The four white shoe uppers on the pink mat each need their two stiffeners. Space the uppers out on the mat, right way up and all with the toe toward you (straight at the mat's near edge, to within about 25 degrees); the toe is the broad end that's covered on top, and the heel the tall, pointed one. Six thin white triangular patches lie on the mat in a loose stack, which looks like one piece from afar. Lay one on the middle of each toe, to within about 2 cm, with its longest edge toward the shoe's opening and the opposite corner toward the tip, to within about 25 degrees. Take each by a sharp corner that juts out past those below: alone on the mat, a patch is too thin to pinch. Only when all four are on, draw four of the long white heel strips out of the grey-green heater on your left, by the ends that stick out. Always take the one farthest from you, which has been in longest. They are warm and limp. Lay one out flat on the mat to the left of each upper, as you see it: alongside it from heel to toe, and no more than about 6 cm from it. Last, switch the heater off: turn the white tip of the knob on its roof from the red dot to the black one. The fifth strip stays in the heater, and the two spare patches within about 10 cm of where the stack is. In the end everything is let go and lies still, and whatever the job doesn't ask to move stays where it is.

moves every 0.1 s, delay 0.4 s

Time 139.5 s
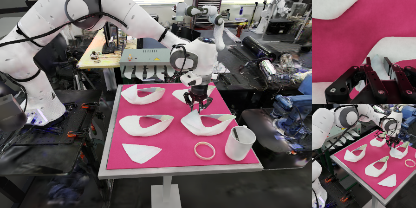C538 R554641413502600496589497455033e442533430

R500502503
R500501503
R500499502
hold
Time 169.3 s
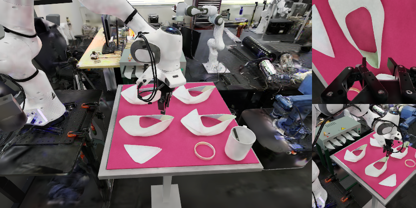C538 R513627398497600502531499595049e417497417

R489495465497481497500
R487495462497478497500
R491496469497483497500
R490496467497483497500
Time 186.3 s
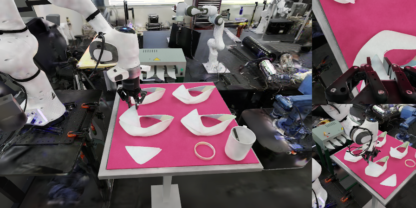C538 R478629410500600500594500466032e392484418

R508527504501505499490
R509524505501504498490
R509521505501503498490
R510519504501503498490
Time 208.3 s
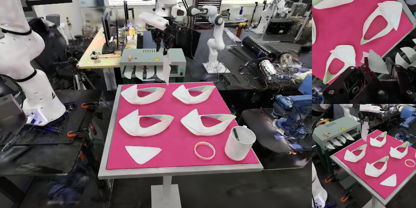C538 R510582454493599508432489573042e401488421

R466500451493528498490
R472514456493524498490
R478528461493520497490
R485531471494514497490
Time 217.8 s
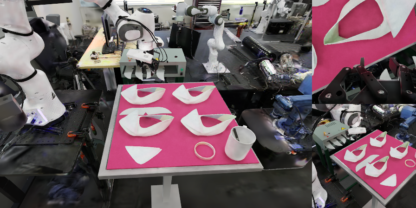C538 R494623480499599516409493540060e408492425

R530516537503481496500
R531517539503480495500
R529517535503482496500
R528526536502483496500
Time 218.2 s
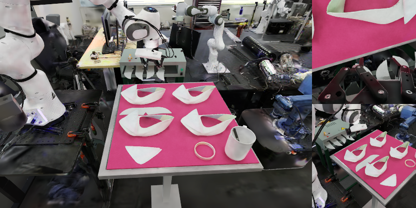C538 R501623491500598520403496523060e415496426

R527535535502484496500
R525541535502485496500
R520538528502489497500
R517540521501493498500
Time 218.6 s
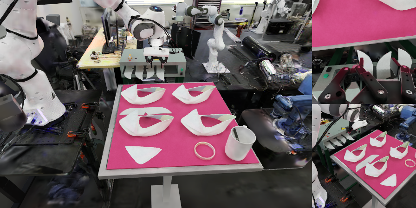C538 R508623501501597523400500506060e422502428

R514539515500495498500
R512539511500497497500
R511537509500497497500
R510535508500498497500
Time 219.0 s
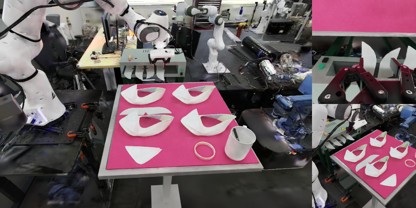C538 R512629509500597526400501494060e428509430

R511532507500498496500
R511530506499499496500
R510529505499499496500
R510528505499499496500
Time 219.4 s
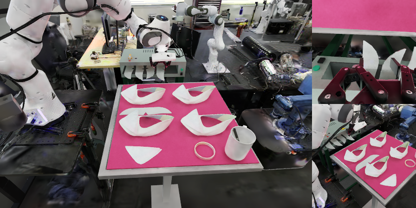C538 R512635511498597526400500492060e432514431

R509528505499499496500
R509526504499499496500
R509524503499499496500
R509521502500499496500
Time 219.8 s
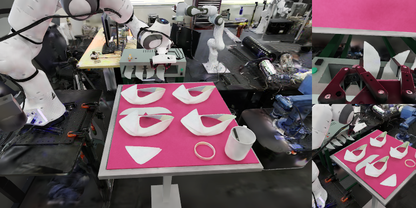C538 R513638513498597526400500491060e433516432

R508520501500499496500
R508519501499499496500
R507519501499499496500
R506517501
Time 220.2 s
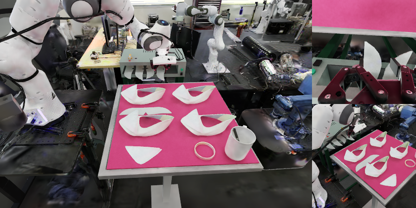C538 R513640513498597526400501491060e434518433

R504512502
R503506501
hold
R501497499
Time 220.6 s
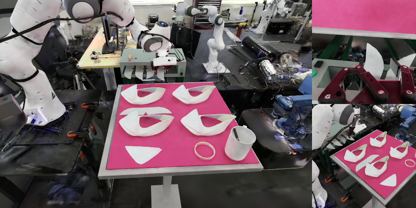C538 R514643513501597525401503490060e435519434

R500497499
R498498499
R497498499
R497499499
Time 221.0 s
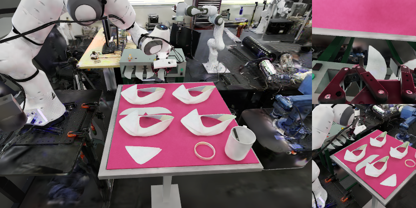C538 R515645514502597526401504490060e436521435

R497499499
R497499499
R497499499
R497499499
R497499498
R498499498
R498499498
R498499498
R498499498
R498498498
R498498498
R499499499
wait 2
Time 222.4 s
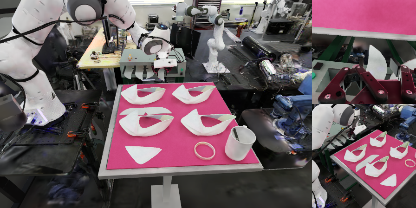C538 R515645514502597525401504490060e436521435

hold
hold
R499513503500498501500
R498526507500495501500
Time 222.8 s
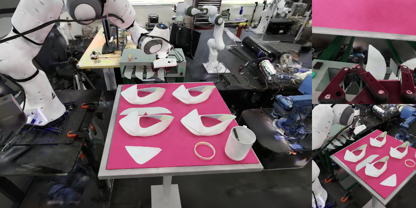C538 R515645514502597525401504490060e436521435

R499530508501495501500
R501531510501495500500
R505523511502496499500
R510514511502497498500
R512508511502497497500
R512506511502497497500
R511506511502497497500
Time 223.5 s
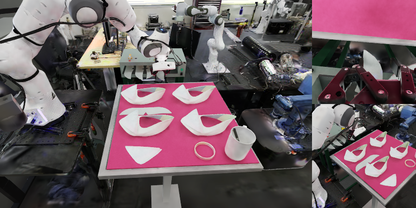C538 R512652513498597524401501488060e437523435

R510507510502498498500
R509507509502498498460
R508507506502499498460
R505505504501499499460
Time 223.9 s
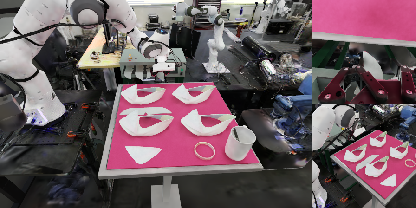C538 R512652514498597524401502487060e437525435

R503502501500500500460
R501499500500500500460
R500497499500500500460
R498497499500500500460
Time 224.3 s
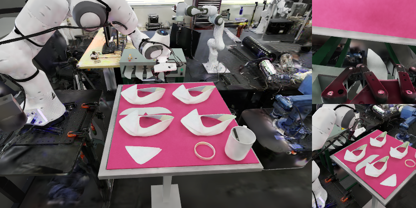C538 R514653516500597525401503485044e438527436

R498498499
R497498499
R497498499
R497498499
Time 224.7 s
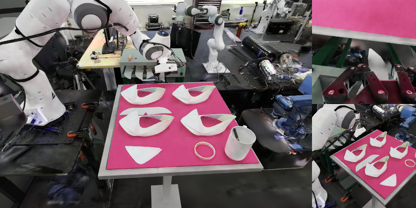C538 R515654516500597526401504485042e439527436

R497491487
R497484475
R497468459
R495454447
R491438450
R487428457
R482421472499500503490
R480418484499499503490
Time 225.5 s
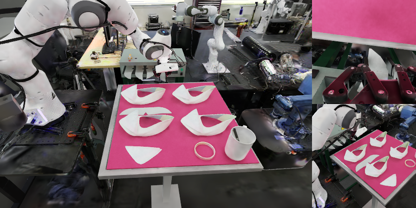C538 R518649509502597526401506485042e437523432

R480417492499499503490
R482418494500499503490
R484420493500500503490
R486421492500500503490
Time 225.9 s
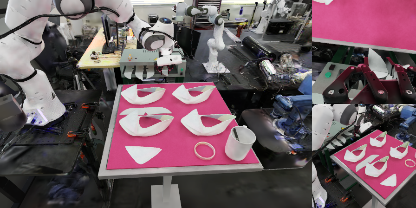C538 R519628499503597526401507486042e430511424

R488421492500500503490
R491420494501499503490
R492443496501499503490
R493466498501499503490
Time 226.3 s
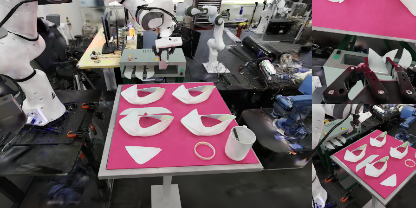C538 R517604498503597525401507486042e420500423

R493486499502499504490
R494497500502499504490
R495498501502499504490
R496498501503499504490
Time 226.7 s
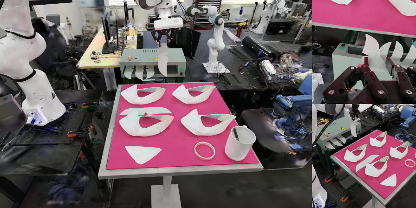C538 R516585497504597524401507486042e413495423

R497497501502500503490
R499497502
R500498502
R501499503
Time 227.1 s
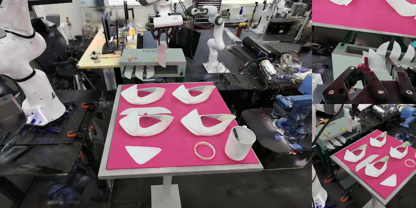C538 R515585497501597524401505485042e412494423

R501500502
hold
hold
hold
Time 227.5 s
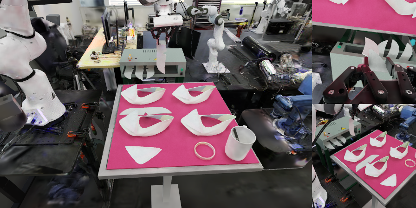C538 R515584497500597525401504485042e412494422

hold
hold
hold
hold
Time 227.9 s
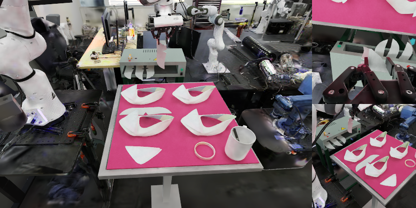C538 R515584497500597526401504485042e413494422

hold
hold
hold
hold
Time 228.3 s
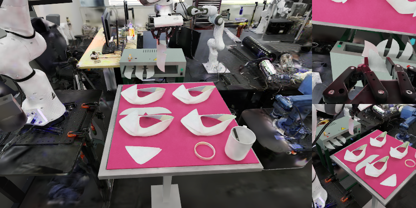C538 R515584497500597526401504485042e413494422

R497500499499505501490
R494499497498509503490
R490499496497517505490
R487498495495523506490
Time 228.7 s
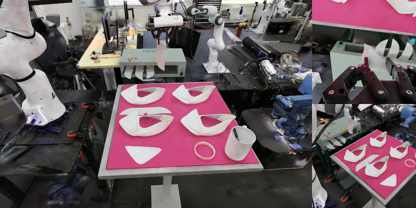C538 R515584497500597526401504485042e413494422

R484496494494526506490
R482496492493528506490
R481496489492529505490
R480497487492529505490
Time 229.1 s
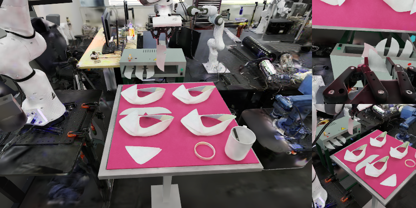C538 R514585497498597525400499497042e412494423

R479497486492529505490
R479497486492529505490
R479497486492530504490
R479497486491530504490
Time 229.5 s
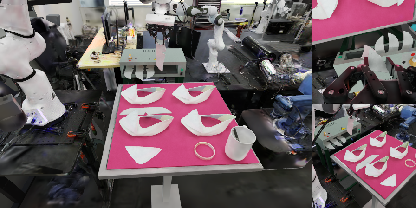C538 R510584497497598521403492524042e410493424

R479498486491530503490
R479498486491530503490
R480498485491530502490
R480498485491529502490
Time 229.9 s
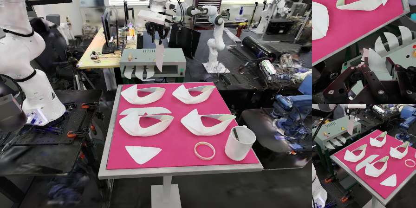C538 R505583495496599516414488550042e407491426

R481498484490529502490
R481498484490529501490
R481498484490530501490
R481499484490530500490
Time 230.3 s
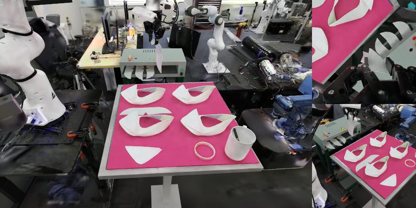C538 R501582494494599512433487573042e403489427

R483508483490529500490
R486518483489527499490
R491532485491520499490
R496543488494512498490
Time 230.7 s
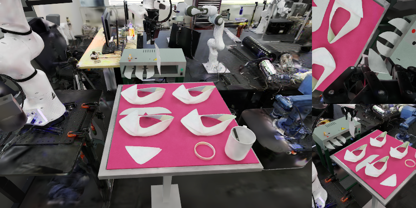C538 R496581493493599508457490590042e400488428

R501543492496507497490
R497547495498504497490
R491548496498503497490
R489542497498502496490
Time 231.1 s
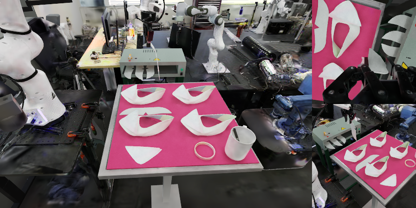C538 R493587490491600502477496597042e400488428

R481539496498501496490
R475537496498501496490
R474532495498501496490
R471532494498501496490
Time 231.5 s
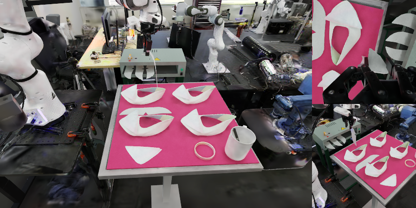C538 R490600489490600501479497598042e402489428

R468532493498501495490
R470528493499501495490
R470530493499501495490
R470532492499501495490
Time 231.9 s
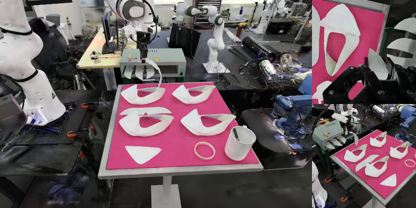C538 R483610490490599501479497598042e402489429

R473530493498501495490
R474534493498501495490
R476537494498501496490
R479537495499501496490
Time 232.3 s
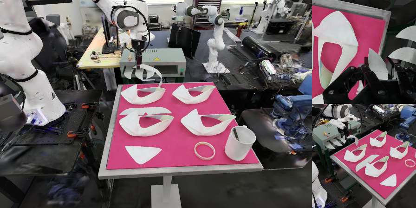C538 R475620489490599501479497598041e402489430

R481543495500501497490
R484544496500501497490
R486543496500501497490
R490533498500501497490
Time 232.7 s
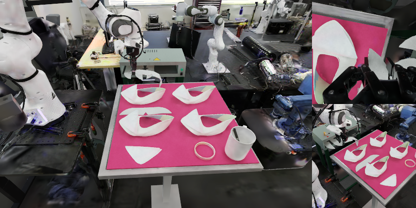C538 R468629489491600500479498598041e403490430

R492528499500501497490
R494523500500501497490
R494521500500501497490
R494519500
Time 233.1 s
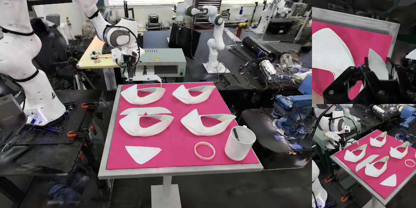C538 R463641488491600500479498598041e407492432

R494517499
R495515499
R495514499
R495513499
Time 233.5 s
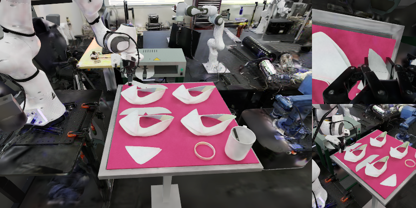C538 R462646488492600499479499598041e411495433

R495513499
R495511499
R496508499
R496505499
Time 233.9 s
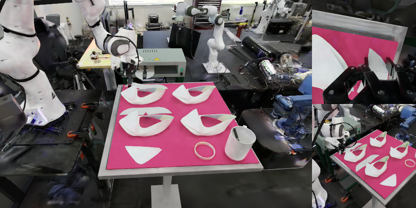C538 R461650488492600499480499598041e414497434

R497503499
R497503499
R497502499
R497501499
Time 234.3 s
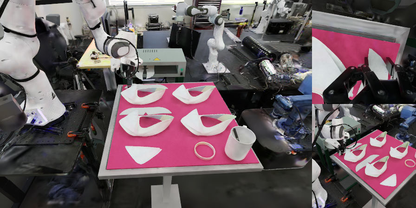C538 R461652488492600499480499598041e415498435

R498500499
hold
R500498499
R500498499
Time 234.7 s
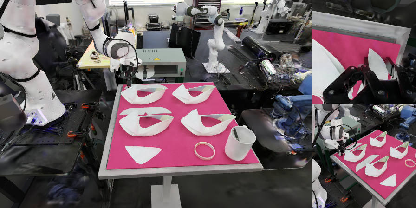C538 R460653488494600500480499598041e415498435

R500498499
R500498499
R500498499
R500498499
R500498499
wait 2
R500499500500500500515
R500500500500500500515
R500500500500500500515
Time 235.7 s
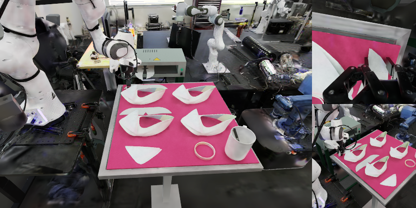C538 R460653488494600500480499598041e414498435

R500500500500500500509
hold
hold
hold
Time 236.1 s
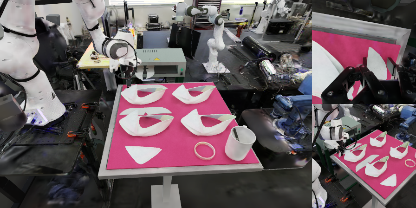C538 R460652488494600500480499598056e414497435

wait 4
R500486500
R500472500
R499449500
R497430498
R500425499500494502500
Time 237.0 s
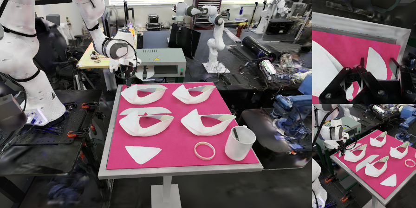C538 R460652488495600500480499598056e412496435

R503426500501489501500
R509450505503482501500
R514473511505477501500
R519491517507474501500
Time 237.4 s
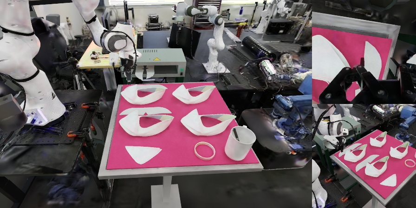C538 R462637489496600501481498598056e404491432

R523500521508472502500
R527503525509471502500
R530504529510471502500
R531505532511471501500
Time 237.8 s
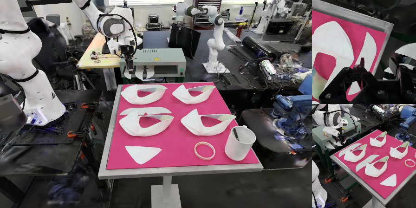C538 R465624490499600501466498594056e394486431

R532505533511471500500
R533505533511471499500
R534505533511471499500
R535505532510471498500
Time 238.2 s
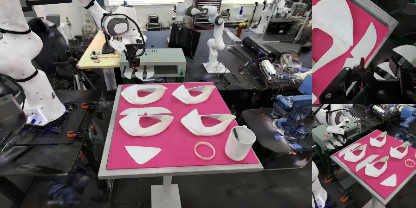C538 R471623493499600505441495581056e398487430

R536505531510471497500
R536505531510471496505
R536505531511471495505
R535515533511473495500
